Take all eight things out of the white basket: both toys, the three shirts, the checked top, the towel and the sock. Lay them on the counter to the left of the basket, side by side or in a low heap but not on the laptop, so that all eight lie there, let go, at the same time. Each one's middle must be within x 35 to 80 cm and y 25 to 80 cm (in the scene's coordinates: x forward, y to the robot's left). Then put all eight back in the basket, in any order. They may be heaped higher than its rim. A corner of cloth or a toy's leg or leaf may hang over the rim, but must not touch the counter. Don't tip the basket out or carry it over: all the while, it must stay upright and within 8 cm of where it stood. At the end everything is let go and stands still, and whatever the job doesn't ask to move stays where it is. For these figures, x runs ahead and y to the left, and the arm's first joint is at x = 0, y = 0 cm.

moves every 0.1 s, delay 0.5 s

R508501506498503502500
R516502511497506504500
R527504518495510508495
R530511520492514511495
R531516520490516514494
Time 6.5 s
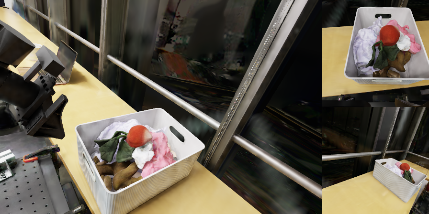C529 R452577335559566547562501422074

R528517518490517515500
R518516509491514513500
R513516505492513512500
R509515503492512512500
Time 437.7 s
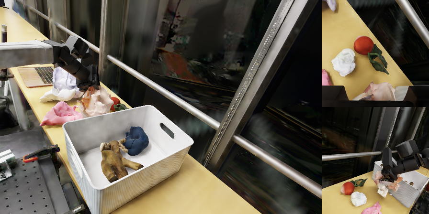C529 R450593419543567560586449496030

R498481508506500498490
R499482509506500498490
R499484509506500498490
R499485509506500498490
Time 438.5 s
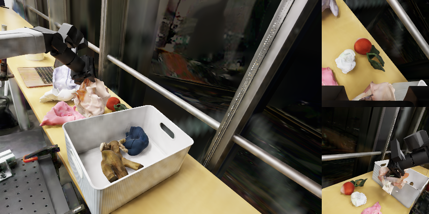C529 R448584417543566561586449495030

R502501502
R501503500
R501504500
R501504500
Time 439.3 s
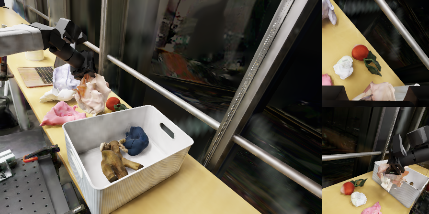C529 R448581419544563564585448493030

R501504500
R500504500
R501494494501501500490
R501485489501501499490
R501471481503502498490
R499455473504502497490
R505442463506504496490
R513435455507507495490
R526452453505509496490
R535474455501511497490
R537495461498511499490
R538508467497510500490
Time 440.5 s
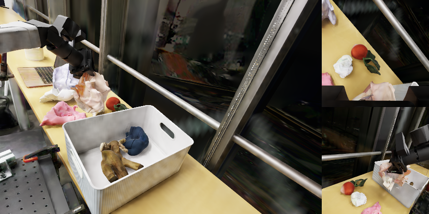C529 R447576416545561565585447491030

R536510470497509500490
R535503472500508499490
R537493473502508497490
R538490473503509496490
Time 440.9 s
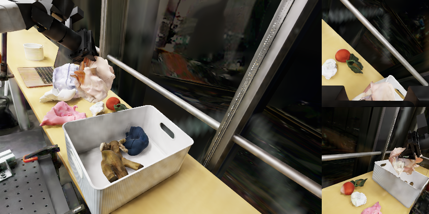C529 R457558403555552565580444477030

R537489473503508496490
R537490473503508496490
R538493473502508496490
R537495474501508496490
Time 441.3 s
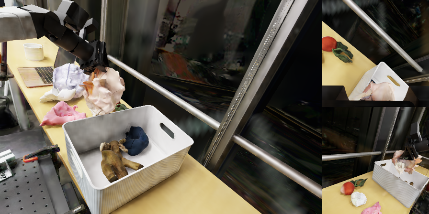C529 R467563396560555558578445472030

R538499476500508496490
R540503479500507496490
R542506482500507497490
R545514489500506497490
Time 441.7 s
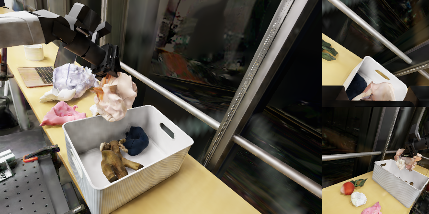C529 R480562388567552553574444462030

R545521494500505496490
R542525498500504497490
R538529506500502496490
R536533512500501496490
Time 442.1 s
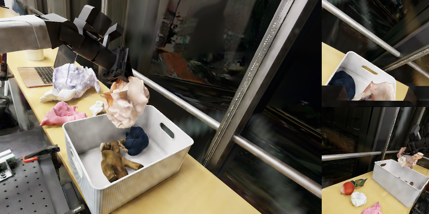C529 R491560380573549547568443454030

R533532516500500495490
R531534517501500496490
R530533516501500496490
R528529514501500496490
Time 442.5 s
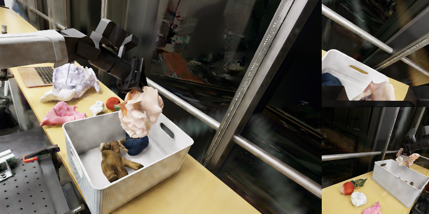C529 R505567377578546542563442448030

R525528511501500496490
R521527508500499497490
R517524506
R514523504499499499490
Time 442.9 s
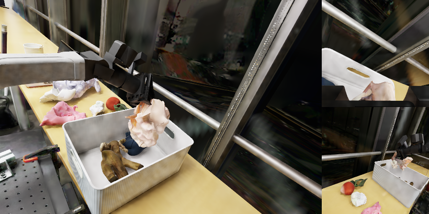C529 R512578381579546541562441448030

R512523503
R510522502
R509519502
R508517501499499500490
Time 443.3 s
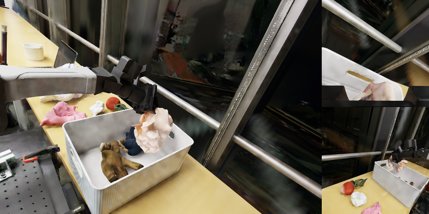C529 R518587385580544541561441447030

R507519501
R507522500498499502490
R507524500497499502490
R506523499497499502490
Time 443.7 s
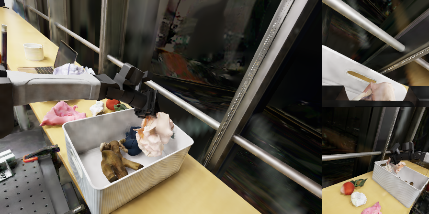C529 R520592386580544541560441446030

R505518499
R505511499
R504509499
R505508499
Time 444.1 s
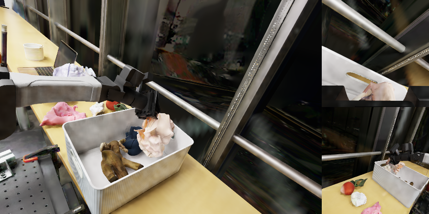C529 R521594386580544541560441446030

R505508499
R504508499
R503507499
R501503501
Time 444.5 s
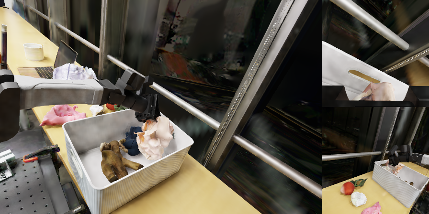C529 R521596386580545541561441447030

R499500502
R499499503
R499500502
R498500501
hold
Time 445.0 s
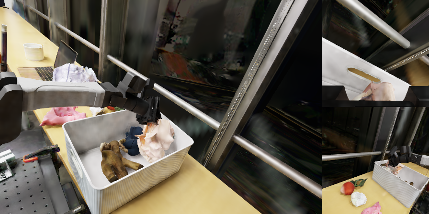C529 R522599385579546540561440448030

hold
R498508499
R498516496
R497522494499501502490
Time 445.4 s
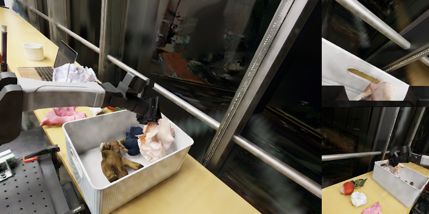C529 R522598386579545541561440448030

R495519493
R496508494
R497502496
R497499496
R496496497
R495496498
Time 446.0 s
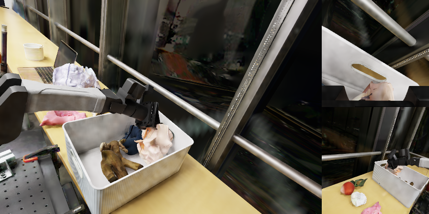C529 R522605385579547540562440449030

R494497497
R493498496
R492499495
R492498496
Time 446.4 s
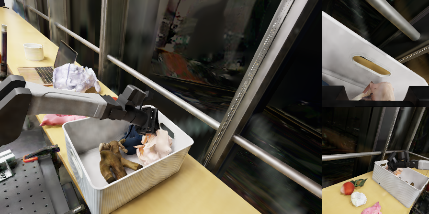C529 R523610383579547539561440449030

R492498496500501503490
R492498496499500504539
R492498496499500504539
R492498496499500504530
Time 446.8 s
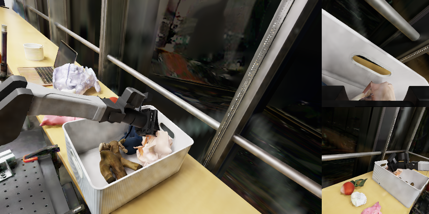C529 R523611383580545540560440448030

R493498496499501503508
R494498497
R495499498
R497500499
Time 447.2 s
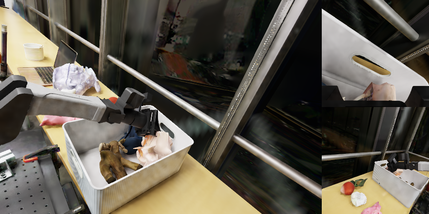C529 R523611383580545540560440448060

hold
hold
hold
hold
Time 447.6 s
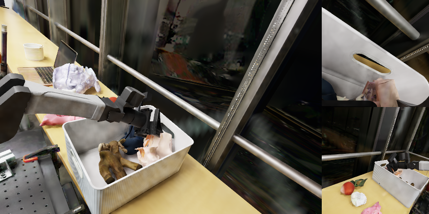C529 R522611382579547540561440448068

hold
hold
hold
hold
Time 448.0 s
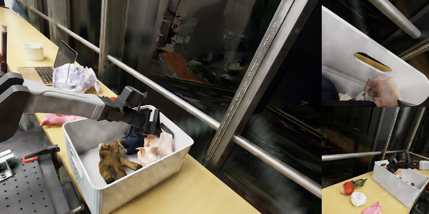C529 R521611382579548539562441448068

hold
R489493494
R477486489
R464470485503500502500
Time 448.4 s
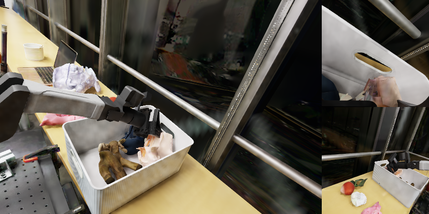C529 R521611382579548539562441448068

R461453488506500502500
R463437495510502507500
R464433500512503512500
R460440505512504519500
